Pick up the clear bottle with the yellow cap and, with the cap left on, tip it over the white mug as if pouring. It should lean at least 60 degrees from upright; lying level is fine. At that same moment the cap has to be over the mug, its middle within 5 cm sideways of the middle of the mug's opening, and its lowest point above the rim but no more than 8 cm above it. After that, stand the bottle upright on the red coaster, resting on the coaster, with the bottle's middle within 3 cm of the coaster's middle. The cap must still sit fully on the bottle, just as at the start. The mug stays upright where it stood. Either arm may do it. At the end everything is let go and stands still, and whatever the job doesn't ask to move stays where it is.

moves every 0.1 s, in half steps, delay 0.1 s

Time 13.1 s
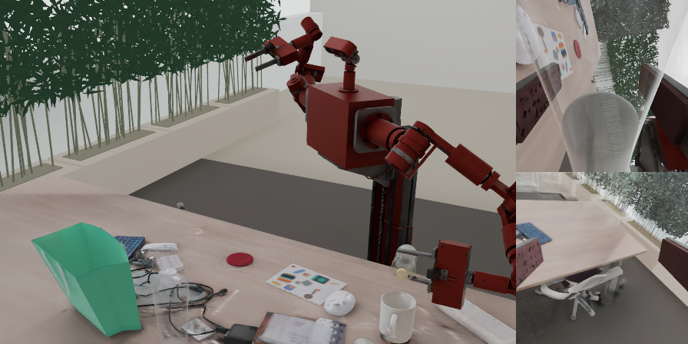C520 R494596820412533465456476587094e552616893 L596690583414504550508402520060e678661603

hold
hold
L496496518497502503490
L494492534491506507490
L486488557484512515490
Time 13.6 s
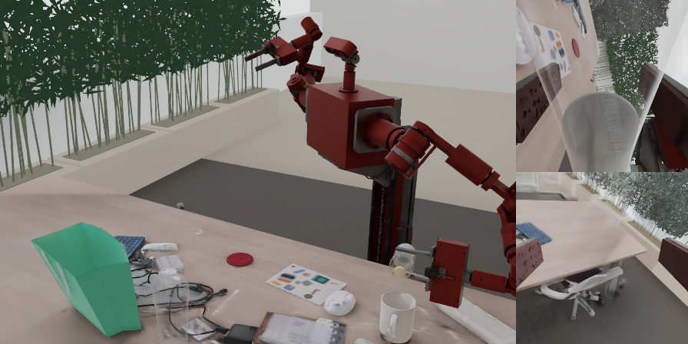C520 R494596820412533465456476587094e552616893 L595689585415503552510403522060e678661604

L475484574480516520490
L462484586477518523490
L451484593473518526490
L441486591473518526490e477552534
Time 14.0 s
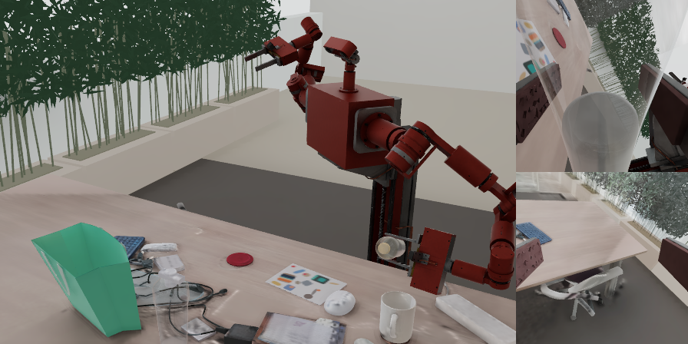C520 R494596820412533465456476587094e552616893 L588686602422500562528411536060e678666610

L436488588474520525490e466558524
L428488582473518526490
L425488579473518526490
L419490577474518525490
